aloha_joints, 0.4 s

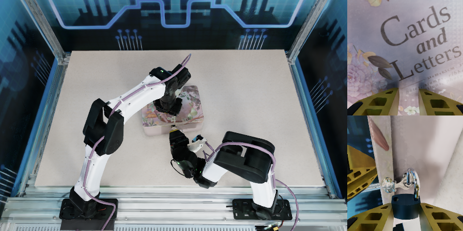R joints 64 112 30 59 41 105, 271 9 67, 89 35 -29, -28 -9 -96, 23. L joints -39 126 110 -67 -2 -21, 355 22 98, 11 -4 -99, -31 -95 0, 19. Camera -165 -5 967, 50 1 -86, 1 -100 -1
[-0.678, 2.193, 1.924, -1.177, -0.028, -0.373, 0.21, 1.125, 1.950, 0.525, 1.035, 0.714, 1.840, 0.25]

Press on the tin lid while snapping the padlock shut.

[-0.677, 2.199, 1.881, -1.146, -0.028, -0.373, 0.22, 1.119, 1.977, 0.564, 1.020, 0.707, 1.834, 0.00]
